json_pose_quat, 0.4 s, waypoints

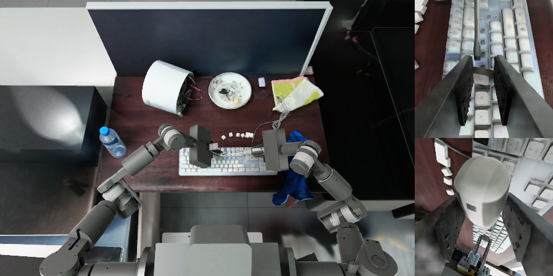R 483 -187 94, 32 44 -84, -91 -10 -39, 32. L 479 -26 63, 0 -64 -76, -100 0 0, 17. Camera 24 20 1209, 42 0 -91, 0 -100 0
{"right": {"position": [0.483, -0.187, 0.094], "rotation": [0.281, -0.740, 0.611, 0.019], "gripper": 0.032}, "left": {"position": [0.479, -0.026, 0.063], "rotation": [0.242, 0.665, -0.663, 0.243], "gripper": 0.017}}

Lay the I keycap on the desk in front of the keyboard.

{"right": {"position": [0.488, -0.190, 0.102], "rotation": [0.281, -0.740, 0.611, 0.018], "gripper": 0.000}, "left": {"position": [0.479, -0.027, 0.072], "rotation": [0.242, 0.664, -0.664, 0.245], "gripper": 0.012}}
